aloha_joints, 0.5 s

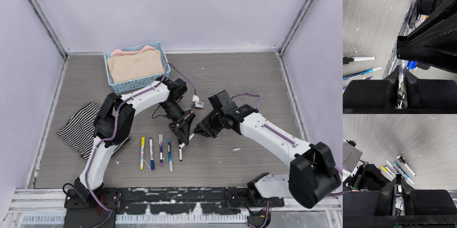R joints 30 76 50 -36 -7 77, 237 -99 119, 34 35 -87, -61 -62 -49, 11. L joints -41 131 104 -72 59 9, 193 -52 113, -62 -60 -51, -35 -37 86, 8. Camera -159 -9 949, 49 1 -87, 0 -100 -2
[-0.716, 2.286, 1.814, -1.251, 1.038, 0.162, 0.09, 0.526, 1.324, 0.864, -0.626, -0.126, 1.345, 0.13]

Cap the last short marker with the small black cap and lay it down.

[-0.716, 2.286, 1.814, -1.251, 1.036, 0.162, 0.00, 0.552, 1.317, 0.854, -0.616, -0.124, 1.350, 0.00]
